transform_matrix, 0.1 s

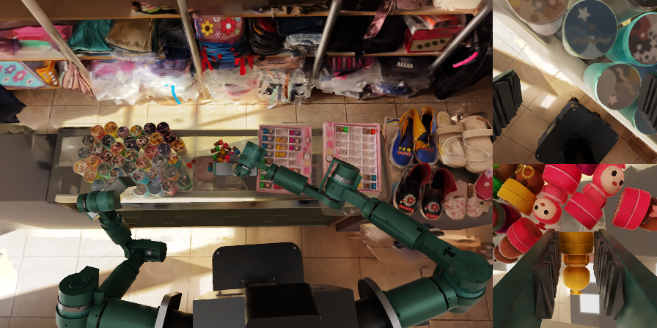R 460 90 20, 32 16 -94, -3 -98 -17, 22. L 363 466 108, 29 -1 -96, 60 -78 19, 80. Camera 78 45 1272, 30 -1 -95, -6 -100 -1
right matrix: 0.947 -0.033 0.319 0.460 -0.086 -0.984 0.155 0.090 0.308 -0.175 -0.935 0.020; gripper: 0.022
left matrix: 0.746 0.597 0.294 0.363 0.626 -0.779 -0.007 0.466 0.225 0.189 -0.956 0.108; gripper: 0.080

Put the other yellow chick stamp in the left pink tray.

right matrix: 0.947 -0.033 0.319 0.460 -0.089 -0.983 0.162 0.088 0.308 -0.182 -0.934 0.032; gripper: 0.019
left matrix: 0.746 0.597 0.294 0.363 0.626 -0.779 -0.007 0.466 0.225 0.190 -0.956 0.108
